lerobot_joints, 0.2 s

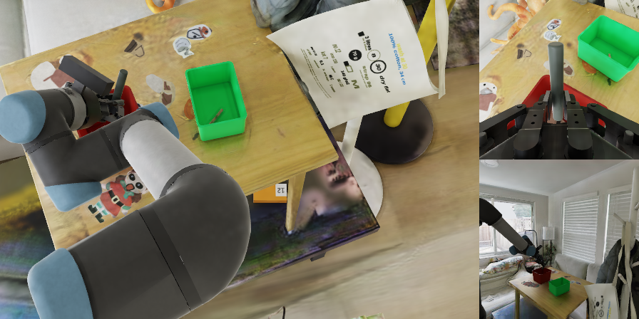R joints -164 -76 120 -156 -121 58, 536 155 682, 45 -42 -79, -74 -67 -7, 15. Camera -111 68 1744, 40 -10 -91, -25 -97 0
{"j1.pos": -164.4, "j2.pos": -75.8, "j3.pos": 119.8, "j4.pos": -156.1, "j5.pos": -121.3, "j6.pos": 58.1, "grip.pos": 18}

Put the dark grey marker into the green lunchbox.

{"j1.pos": -164.2, "j2.pos": -76.5, "j3.pos": 119.6, "j4.pos": -155.6, "j5.pos": -121.3, "j6.pos": 58.2, "grip.pos": 0}
